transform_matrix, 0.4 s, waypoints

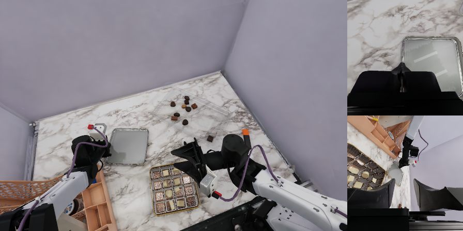R 270 -69 207, 17 98 -9, 49 0 87, 56. L 506 193 26, 76 -29 -57, -36 -93 1, 2. Camera 125 -10 756, 50 -17 -85, -34 -94 -1
right matrix: -0.855 0.491 0.167 0.270 0.191 -0.001 0.982 -0.069 0.482 0.871 -0.093 0.207; gripper: 0.056
left matrix: 0.537 -0.356 0.765 0.506 -0.199 -0.935 -0.295 0.193 0.820 0.006 -0.573 0.026; gripper: 0.002

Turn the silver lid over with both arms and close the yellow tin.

right matrix: -0.854 0.491 0.171 0.270 0.198 0.002 0.980 -0.069 0.481 0.871 -0.099 0.208; gripper: 0.055
left matrix: 0.570 -0.345 0.745 0.491 -0.191 -0.938 -0.289 0.184 0.799 0.023 -0.601 0.120; gripper: 0.000
